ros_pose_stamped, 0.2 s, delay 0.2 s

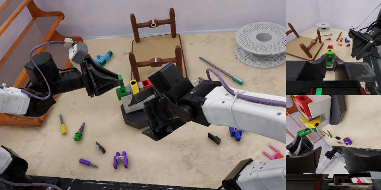R 174 -40 140, 45 54 -71, -58 -42 -69, 77. L 277 39 189, 40 -92 -4, -91 -40 6, 22. Camera -250 -196 701, 65 21 -73, 14 -98 -16
right_pose: {position: {x: 0.1742, y: -0.0398, z: 0.1401}, orientation: {x: -0.838, y: 0.390, z: -0.096, w: 0.369}}
right_gripper: {position: 0.0768}
left_pose: {position: {x: 0.2770, y: 0.0393, z: 0.1887}, orientation: {x: 0.616, y: -0.377, z: 0.567, w: 0.396}}
left_gripper: {position: 0.0217}

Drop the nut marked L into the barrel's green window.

right_gripper: {position: 0.0764}
left_pose: {position: {x: 0.2766, y: 0.0417, z: 0.1891}, orientation: {x: 0.598, y: -0.388, z: 0.583, w: 0.390}}
left_gripper: {position: 0.0076}
